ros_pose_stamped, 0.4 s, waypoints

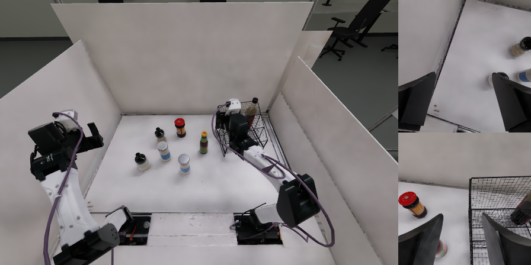R 436 -160 292, 98 16 -11, 16 -99 1, 63. L 258 426 338, 86 24 -46, 27 -96 0, 92. Camera -126 -36 850, 63 0 -77, -1 -100 -1
right_pose: {position: {x: 0.4358, y: -0.1605, z: 0.2922}, orientation: {x: -0.742, y: -0.063, z: -0.665, w: 0.052}}
right_gripper: {position: 0.0629}
left_pose: {position: {x: 0.2583, y: 0.4264, z: 0.3381}, orientation: {x: -0.846, y: -0.115, z: -0.515, w: 0.073}}
left_gripper: {position: 0.0918}

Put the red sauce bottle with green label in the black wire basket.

right_pose: {position: {x: 0.3819, y: -0.0708, z: 0.2199}, orientation: {x: -0.773, y: -0.071, z: -0.628, w: 0.051}}
right_gripper: {position: 0.0645}
left_pose: {position: {x: 0.2584, y: 0.4261, z: 0.3380}, orientation: {x: -0.846, y: -0.114, z: -0.515, w: 0.072}}
